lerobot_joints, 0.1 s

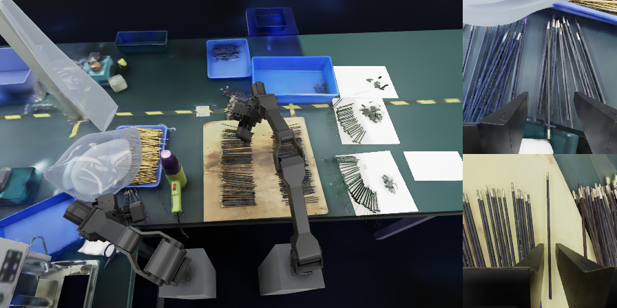R joints 9 150 134 -55 -24 -58, 558 -34 33, 24 45 -86, 94 -34 9, 11. L joints 61 77 38 -29 21 43, 184 401 55, 48 12 -87, 25 -97 0, 41. Camera -97 31 910, 51 -2 -86, -5 -100 -1
{"right_j1.pos": 8.9, "right_j2.pos": 149.7, "right_j3.pos": 134.3, "right_j4.pos": -54.7, "right_j5.pos": -24.0, "right_j6.pos": -58.0, "right_grip.pos": 13, "left_j1.pos": 61.0, "left_j2.pos": 76.8, "left_j3.pos": 37.6, "left_j4.pos": -29.5, "left_j5.pos": 21.0, "left_j6.pos": 42.6, "left_grip.pos": 47}

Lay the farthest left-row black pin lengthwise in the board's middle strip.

{"right_j1.pos": 8.9, "right_j2.pos": 150.0, "right_j3.pos": 134.0, "right_j4.pos": -53.8, "right_j5.pos": -23.8, "right_j6.pos": -58.1, "right_grip.pos": 14, "left_j1.pos": 61.0, "left_j2.pos": 76.8, "left_j3.pos": 37.6, "left_j4.pos": -29.5, "left_j5.pos": 21.0, "left_j6.pos": 42.6, "left_grip.pos": 47}
